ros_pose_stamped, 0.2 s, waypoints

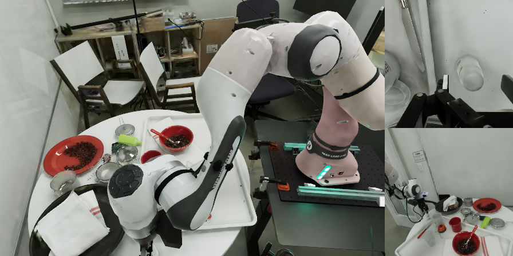R 585 337 89, -1 -1 -100, -9 100 -1, 67. Camera 444 570 778, 6 -74 -67, -100 -8 0
pose: {position: {x: 0.5849, y: 0.3365, z: 0.0890}, orientation: {x: 0.045, y: -0.999, z: 0.004, w: 0.006}}
gripper: {position: 0.0666}

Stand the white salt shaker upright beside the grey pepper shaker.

pose: {position: {x: 0.5960, y: 0.3380, z: 0.0635}, orientation: {x: 0.045, y: -0.999, z: 0.002, w: 0.004}}
gripper: {position: 0.0660}
